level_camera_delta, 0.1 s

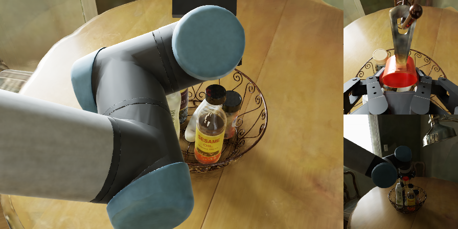R 49 428 496, 3 70 71, 100 -1 -4, 46. Camera 675, 0 76 65, 100 0 0

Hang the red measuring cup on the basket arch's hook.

R501502511509500499460
